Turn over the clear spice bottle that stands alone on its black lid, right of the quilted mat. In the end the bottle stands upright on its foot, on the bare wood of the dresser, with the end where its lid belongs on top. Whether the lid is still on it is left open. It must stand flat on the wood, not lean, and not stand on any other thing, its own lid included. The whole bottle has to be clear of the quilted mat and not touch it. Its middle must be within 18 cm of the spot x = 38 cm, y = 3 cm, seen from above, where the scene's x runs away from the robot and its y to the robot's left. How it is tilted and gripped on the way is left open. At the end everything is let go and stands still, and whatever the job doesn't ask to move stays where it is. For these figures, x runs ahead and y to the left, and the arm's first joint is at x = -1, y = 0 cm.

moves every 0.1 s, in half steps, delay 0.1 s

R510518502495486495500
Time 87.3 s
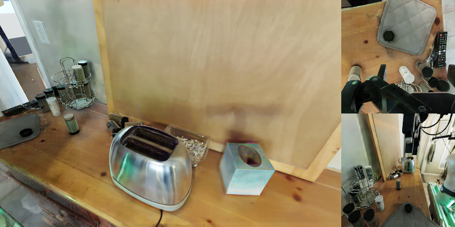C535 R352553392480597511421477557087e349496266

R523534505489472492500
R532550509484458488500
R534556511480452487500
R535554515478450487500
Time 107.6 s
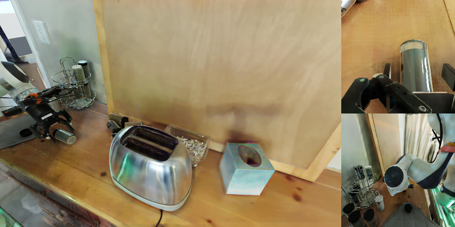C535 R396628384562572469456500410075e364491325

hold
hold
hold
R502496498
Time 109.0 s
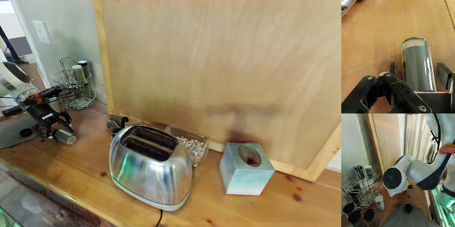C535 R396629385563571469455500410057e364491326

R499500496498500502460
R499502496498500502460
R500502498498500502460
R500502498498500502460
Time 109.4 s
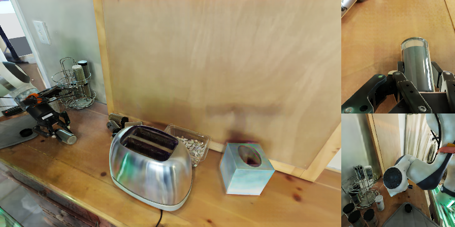C535 R396628385563571469455500410042e364491326

hold
hold
hold
hold
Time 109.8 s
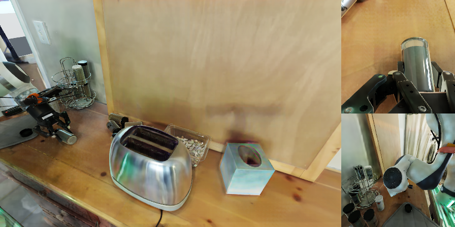C535 R396628385563571469456500410042e364491326

hold
hold
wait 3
R498484500505500509490
R496466503509500517490
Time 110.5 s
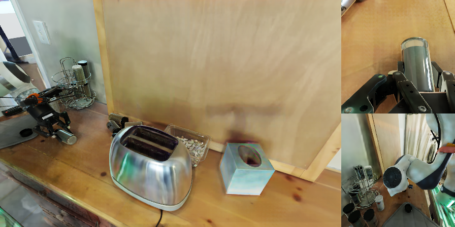C535 R396628384562572468455499410042e364491326

R496454503517498530490
R501446504524498539490
R500448502529498544490
R502452498529498546490
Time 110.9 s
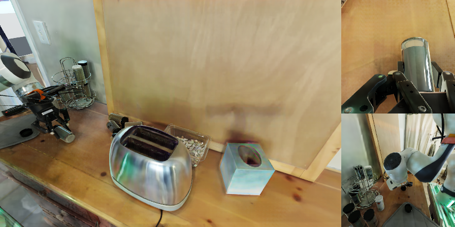C535 R394625386548583472454497411042e363489315

R497462496529496546490
R495472497529496546490
R492478499529496546490
R490484500527498546490
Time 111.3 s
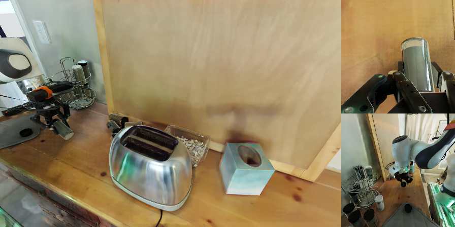C535 R394620386528595484454498411042e361487301

R486486502527498546490
R482488505527496546490
R481490505527496546490
R481492505528496548490
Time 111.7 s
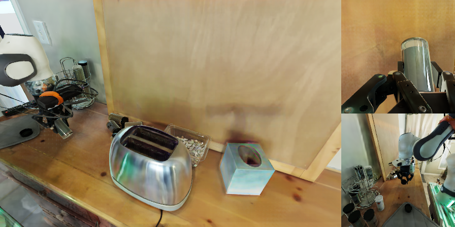C535 R393618386502600497454499411042e362487292

R481494507526496549490
R481496507526496549490
R481498509526496549490
R479500507524496549490
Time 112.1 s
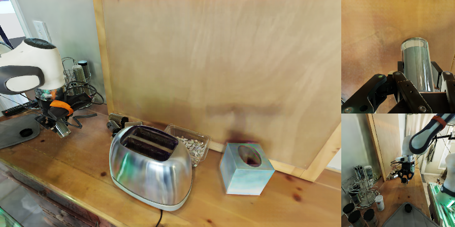C535 R392616386477596512454500411042e366488288

R481502505522496549490
R485506506522496549490
R489512510519494546490
R496516513516494540490
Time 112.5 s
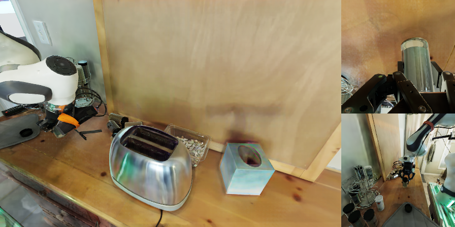C535 R389616386453584526453502412042e372488287

R502522514508494529490
R504528514503494520490
R504528512500492512490
R501528510497492509490
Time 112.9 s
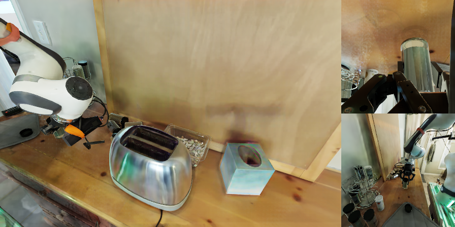C535 R388618386439571535453502412042e376488295

R503526510497494505490
R503524508494494503490
R503520508494494503490
R501516508496494503490
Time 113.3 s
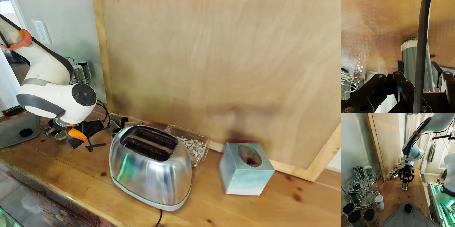C535 R388621387437570534454502411042e376488301

R501512508496496503490
R501510506496496503490
R501506506496496503490
R501504506496496501490
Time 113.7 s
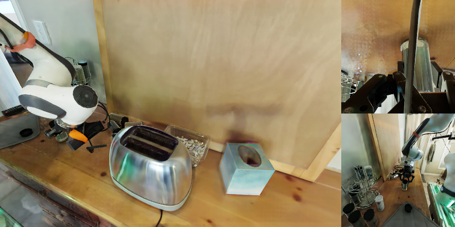C535 R388622387437569534454502411042e377488303

R501504506496494501490
R501504506496494501490
R501504504496496503490
R502506502
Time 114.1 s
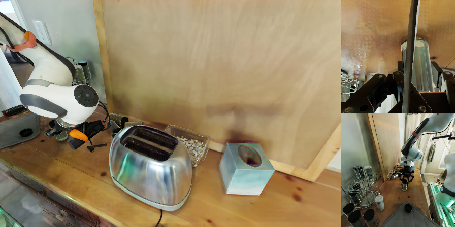C535 R388622388436569534455502411042e377488304

R502506500
R502504498
hold
hold
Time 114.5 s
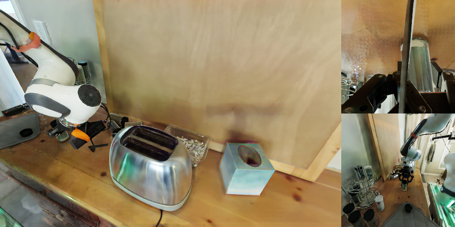C535 R389623388435569532456500410042e377488307

hold
hold
R498498498500500498540
R498498498500500498540
R498498498500500498540
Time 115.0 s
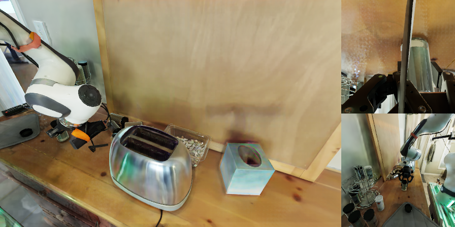C535 R389623388435569532455500410042e377488307

R498498498500500498537
R498498498500500498528
R498498498500500498519
R498498498500500498510
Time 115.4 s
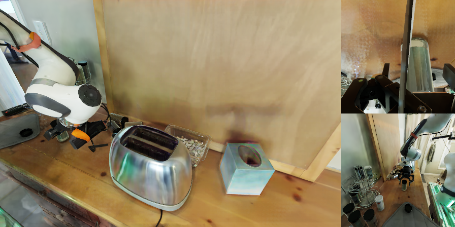C535 R389623388435569532456500410082e377488307

hold
hold
hold
hold
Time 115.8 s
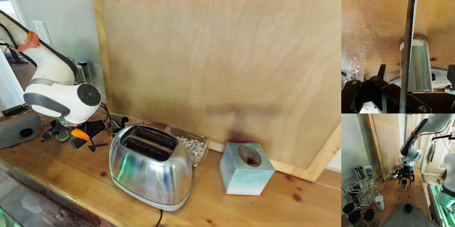C535 R389623388436570532456501410087e377488306

hold
hold
hold
R517476493
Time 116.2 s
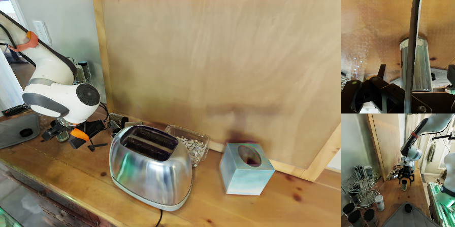C535 R388622388436570532456500410087e377488305

R534450485
R546418481
R552392480505502503500
R546370481505502507500
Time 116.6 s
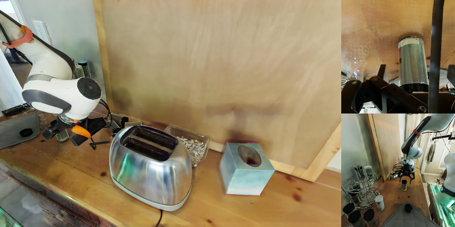C535 R392618386437572529457499410087e376488300

R541358480505502507500
R526394484503502506500
R513432490
R501470492
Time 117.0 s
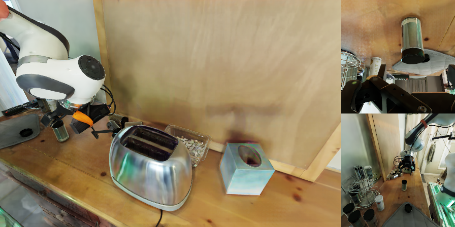C535 R398602384437571532455501411087e375489286

R497492492499498504500
R497502492497496505500
R497502492497496505500
R501502494
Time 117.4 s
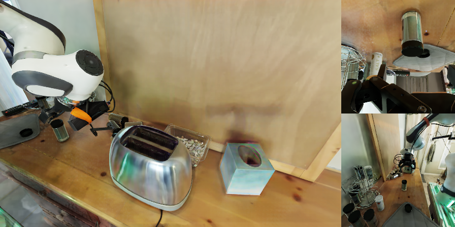C535 R398598384437570533455501411087e374489282

R503502495
R506502499
R506500501
R507498503
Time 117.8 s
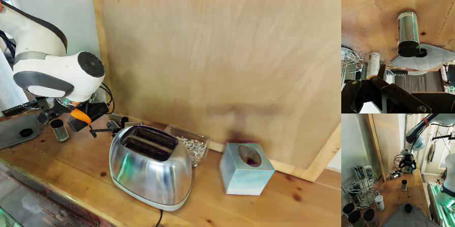C535 R398599383436570532455499411087e374489283

R505498503
hold
hold
hold
